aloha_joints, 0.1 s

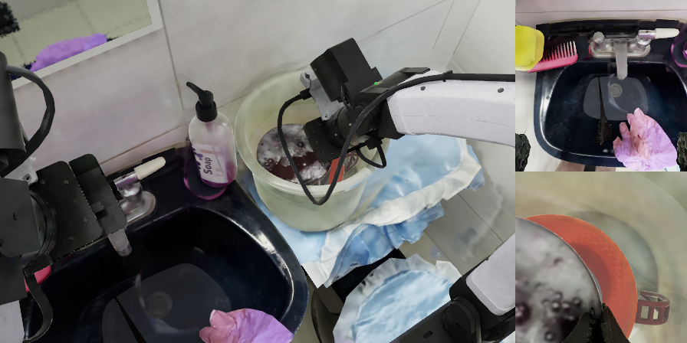R joints 2 92 48 -21 3 5, 348 -229 150, 42 -4 -91, -8 -100 1, 5. L joints -17 78 100 -85 -8 -14, 275 175 421, 46 1 -89, -1 -100 -2, 94. Camera 26 97 825, 42 -26 -87, -52 -85 0
[-0.291, 1.369, 1.741, -1.486, -0.139, -0.251, 1.00, 0.030, 1.605, 0.834, -0.368, 0.045, 0.088, 0.05]

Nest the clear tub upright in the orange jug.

[-0.291, 1.369, 1.741, -1.486, -0.139, -0.251, 1.00, 0.045, 1.677, 0.805, -0.261, 0.098, 0.107, 0.00]
